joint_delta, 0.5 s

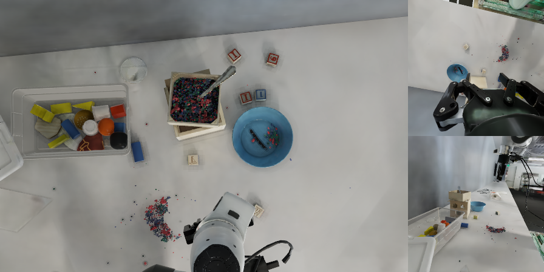R joints -4 -32 -14 -131 -9 107 -25, 393 -156 319, 11 -5 -99, -20 98 -7, 83. Camera 513 -136 1301, 7 0 -100, -9 -100 0

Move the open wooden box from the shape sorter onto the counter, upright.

R520636519601535515567484
